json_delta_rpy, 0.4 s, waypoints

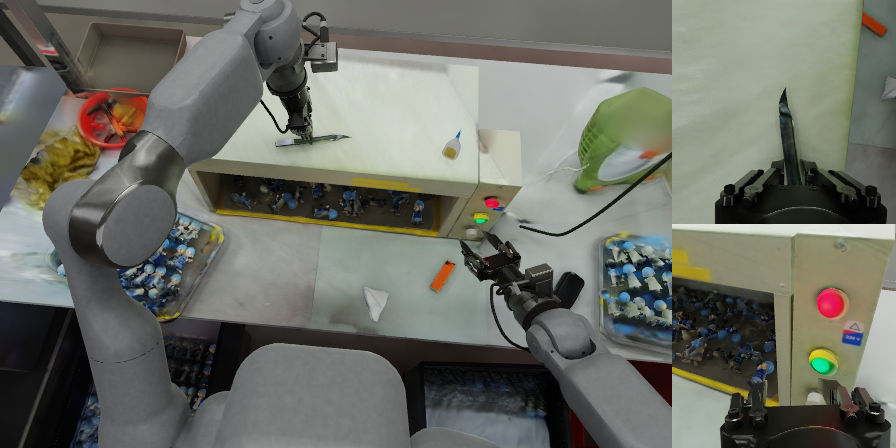R 457 -317 149, 78 34 -52, 40 -92 0, 54. L 582 42 291, 2 -17 -98, -99 -11 0, 16. Camera 51 -46 1124, 39 2 -92, 9 -100 1

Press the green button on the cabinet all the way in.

{"right": {"position": {"x": 3.3, "y": -1.1, "z": -0.8}, "rotation": {"roll": -0.2, "pitch": -0.1, "yaw": -0.1}, "grip": 0.61}, "left": {"position": {"x": -0.2, "y": 0.2, "z": 0.0}, "rotation": {"roll": 0.1, "pitch": 0.1, "yaw": 0.0}, "grip": 0.00}}
